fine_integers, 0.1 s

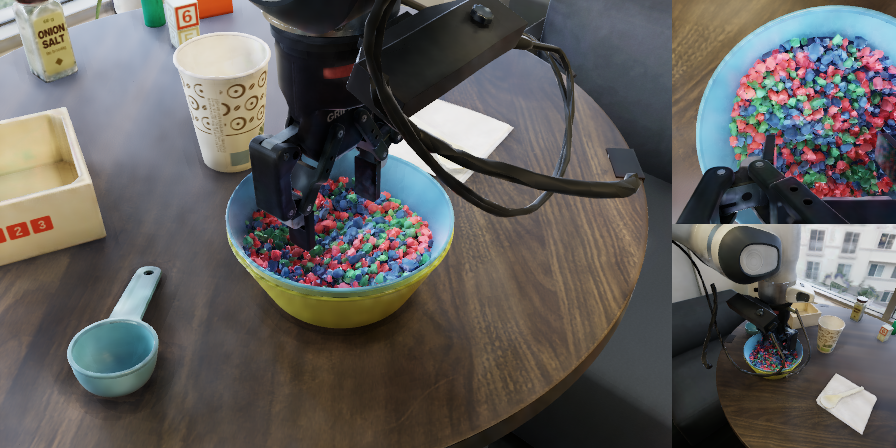R 571 18 67, -3 0 -100, -14 99 0, 74. Camera 231 315 442, 57 -50 -65, -66 -75 0
57082,1833,6660,2219,-31062,-30,7438

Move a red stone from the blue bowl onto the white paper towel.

57227,1849,5442,2266,-31355,34,7495
